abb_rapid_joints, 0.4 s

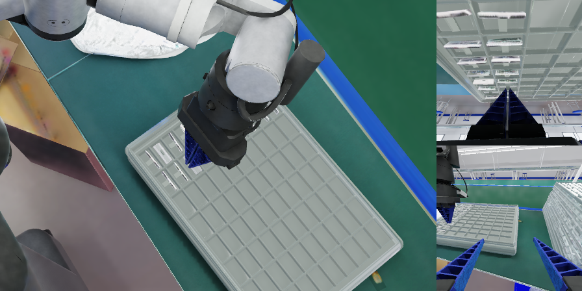R joints 66 -45 -13 -136 5 -15 -46, 234 -329 161, 93 23 -30, 23 -97 -2, 103. L joints -91 13 -76 -44 105 93 35, 318 -35 90, -38 -2 -92, 7 -100 0, 6. Camera 191 -297 1105, 17 25 -96, 83 -56 0
T_ROB_R: MoveAbsJ [65.5,-44.6,-12.6,-136.0,4.9,-15.3,-45.7], vmax, fine, tool0;
T_ROB_R: g_MoveTo 103.4;
T_ROB_L: MoveAbsJ [-90.7,12.8,-75.5,-44.4,105.3,93.3,34.8], vmax, fine, tool0;
T_ROB_L: g_MoveTo 5.8;

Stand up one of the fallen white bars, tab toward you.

T_ROB_L: MoveAbsJ [-91.0,13.0,-76.5,-44.4,106.5,92.9,34.8], vmax, fine, tool0;
T_ROB_L: g_MoveTo 0.0;
